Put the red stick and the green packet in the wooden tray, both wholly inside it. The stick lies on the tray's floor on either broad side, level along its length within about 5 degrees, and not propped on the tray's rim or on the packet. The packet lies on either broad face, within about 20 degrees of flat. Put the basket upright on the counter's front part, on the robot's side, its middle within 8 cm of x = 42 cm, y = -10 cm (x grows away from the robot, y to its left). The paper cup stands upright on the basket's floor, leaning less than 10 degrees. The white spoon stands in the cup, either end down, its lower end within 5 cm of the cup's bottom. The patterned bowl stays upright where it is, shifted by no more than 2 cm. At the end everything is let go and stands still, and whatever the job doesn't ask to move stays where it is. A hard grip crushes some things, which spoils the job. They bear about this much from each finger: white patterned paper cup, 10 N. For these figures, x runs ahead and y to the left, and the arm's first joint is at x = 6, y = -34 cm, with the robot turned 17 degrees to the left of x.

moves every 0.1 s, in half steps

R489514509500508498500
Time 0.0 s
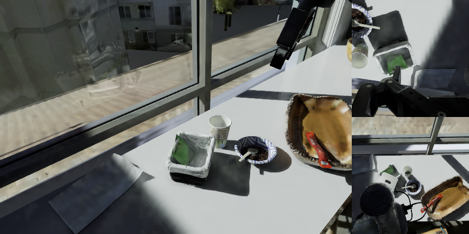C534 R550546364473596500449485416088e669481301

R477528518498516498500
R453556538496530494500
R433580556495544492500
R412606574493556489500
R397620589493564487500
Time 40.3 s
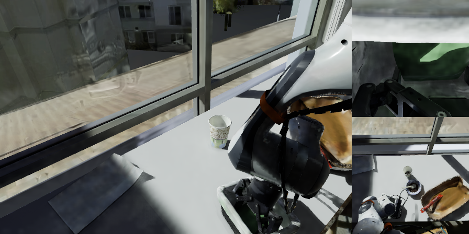C534 R539655342468594487538501407088e599497326

hold
hold
hold
hold
R500502500500500498473
R500502500500500498473
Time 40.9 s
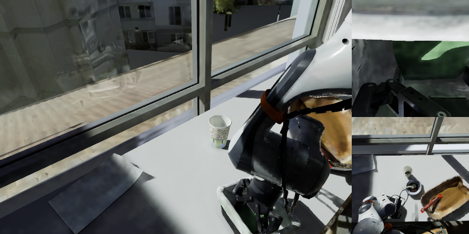C534 R539655341467594487538500407082e599496326

R500502500500500498475
R500504500500500498483
R500504500500500498482
R500504500500500498482
R500504500
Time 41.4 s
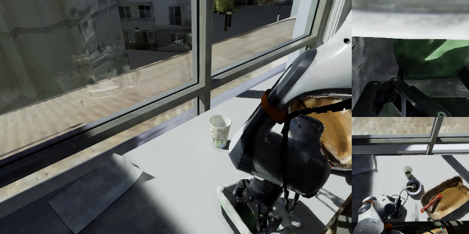C534 R539654341468594487538500408078e599496326

R500504500
R500504500
R500504500
R500504500
R500504500
R500504500
R500504500
R500504500
R500504500
R500504500
R500504500
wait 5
R500496500503500494490
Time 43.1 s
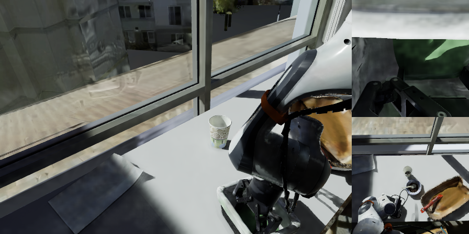C534 R539655341468594487538500408078e599496326

R500486500505500488490
R500476500507500483490
R500466500508502481490
R500450500510502481490
R504436500510502481490
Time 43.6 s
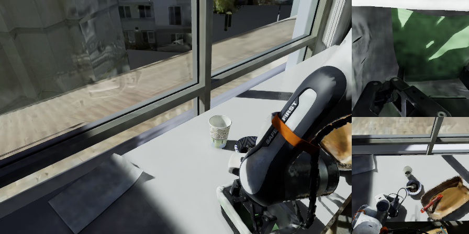C534 R538654342481598492540500408078e600495321

R510420495509504483490
R519410492505504484490
R523398492501504488490
R528392494497506492490
R527394492496506496490
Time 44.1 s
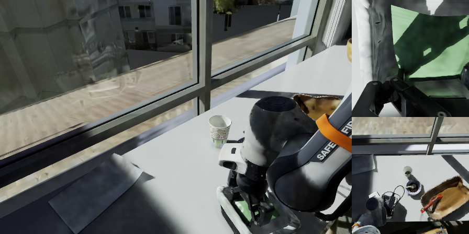C534 R538642344491600500540503408078e608489313

R529398489494504499490
R527422486492504499490
R523446484492504501490
R521464484492502501490
R517476485492502501490
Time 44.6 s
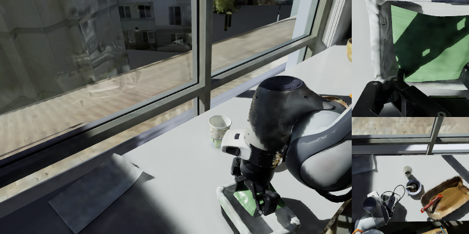C534 R540633344493600500539503408078e618484315

R515480487492502501490
R511480489494502503490
R509480489494502503490
R505482492
R503488494
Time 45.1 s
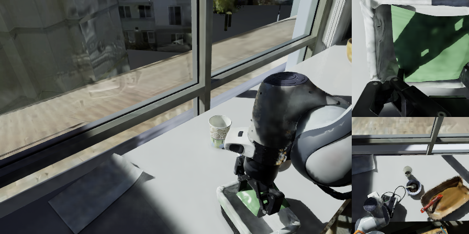C534 R542631342492600497538500407078e621483316

R502494498
hold
R498504502
R498506504
R496506504
R496506504
R496506504
R496506504
R496506504
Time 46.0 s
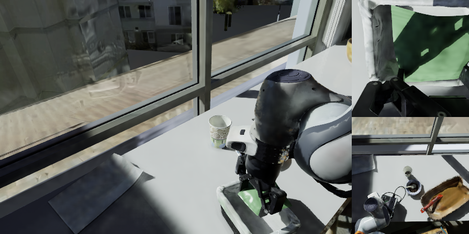C534 R542630342492600496538500407078e622482317

R496504504
R494504504
R494500503
R492500503
R494498503
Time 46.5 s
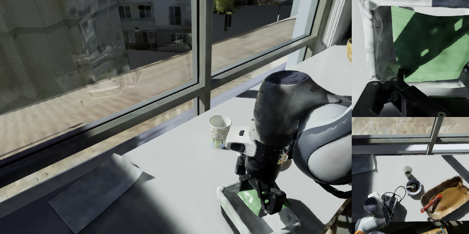C534 R542631342492600497538500407078e622483317

R496500500
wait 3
R518494519500504502490
R535490539498508504490
R569480574499516506490
R597472600497522508490
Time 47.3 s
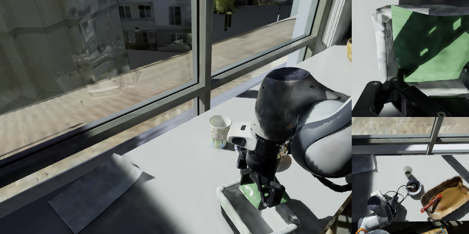C534 R545631350492600499533501406078e623482319

R620464616495526510490
R632458615493528513490
R634460611493528515490
R634464607493526517490
R629472605493524517490
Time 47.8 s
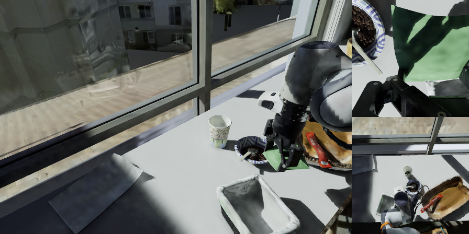C534 R566627374489599500516502401078e637480327

R627480606495522516490
R624488610497520516490
R622496610497520516490
R618502612497518516490
R617504618499518514490
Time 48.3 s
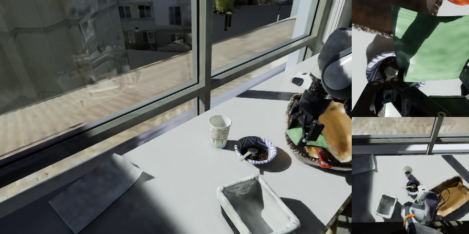C534 R591626398482598501498501400078e648480331

R606506617501516510490
R578506592502510504490
R578508596502510500490
R587510607500510500490
R609514627500514500490e344552550
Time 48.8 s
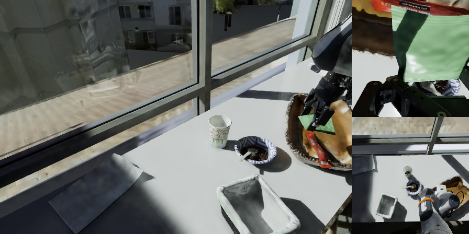C534 R610626420474596506483501402078e635482334

R625518642500516500490
R629520644500516502490
R625524644498516504490
R621524644499518506490
R612540639499516506490
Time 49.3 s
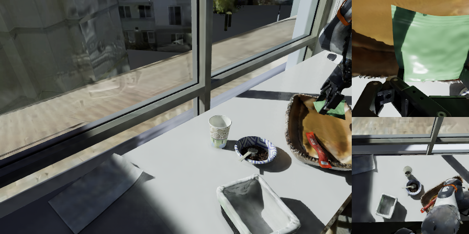C534 R634627445473596510468501405078e620493350

R604558634501516506490e493600633
R570584596500508504490e500596616
R540604563
R513604535
R498598522
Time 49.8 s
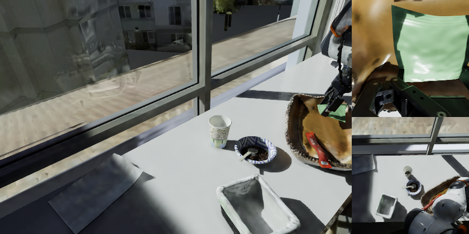C534 R646642458473596511461499408078e619508367

R495574516
R499554516
R504538518504498504490
R506528518506498503490
R506516518506498503514
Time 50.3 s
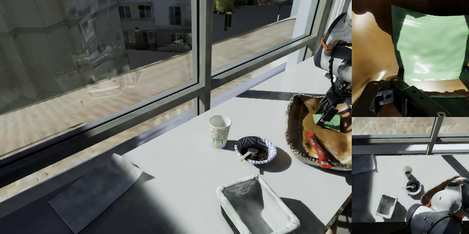C534 R645653458473596509462498408078e617516373

R505506516506498503510
R505498514506498503510
R505494514506498503500
R503494512506498503500
R503494510506498503500
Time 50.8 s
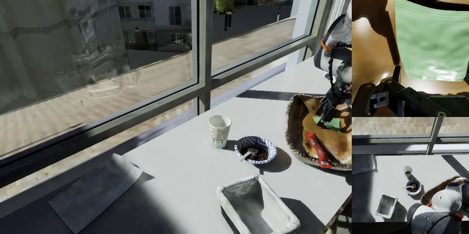C534 R645654459472596510462498408088e617517374

R503496508506498503500
R503496506
R500496504
R500496502
R498496500
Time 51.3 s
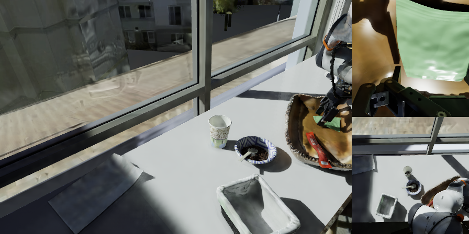C534 R646654460471595512463500407088e618517374

R496496498
R496496498
R498496498
R498496496
R498496496
R500496496
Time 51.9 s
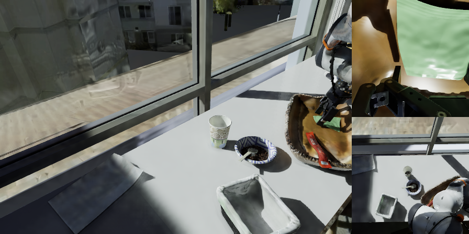C534 R646654460471595512463500407088e618517374

R500498496
R499500494
R501500494
R501500494
R500500496
hold
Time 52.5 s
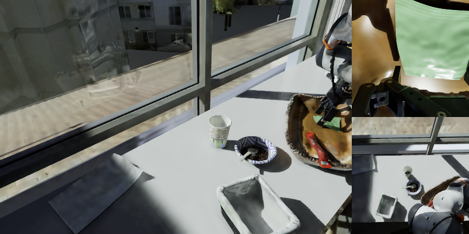C534 R646654460471595512462500407088e618516374

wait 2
R496474500
R492448503
R489404493
R488368479
R479360448490518497500
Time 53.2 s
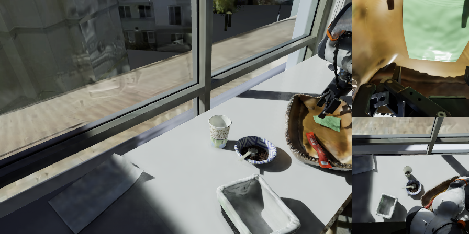C534 R645642461473595514463503407088e618509368

R467364419484536497500
R457398399476554496495
R453432392473564492495e509416389
R455460397473570488492e506436403
R460476405473574486500
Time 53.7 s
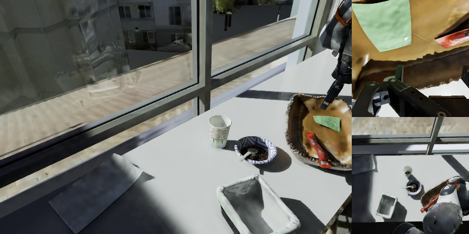C534 R638626445480598508435493424080e618494350

R464480413475574486493
R469480420475576486500
R469478424477576484494
R470478428477576484500
R468476428475576484494
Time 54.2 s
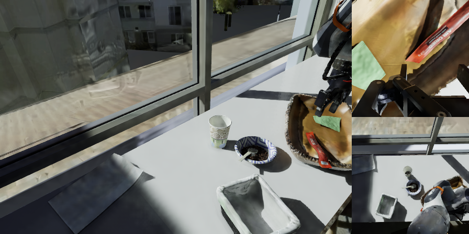C534 R630625428488599498408488462072e615490337

R470474430475576484500
R474474434474576482495e459504441
R479472438474576478500e453512444
R481472445478568478495
R484472453480562478500
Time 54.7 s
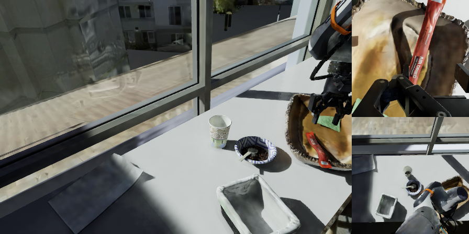C534 R622624413489598485401490507065e611489329

R493472470486548479500
R499474484490538481500
R504474500495526484500
R505474510499518488500
R505474516501512490500
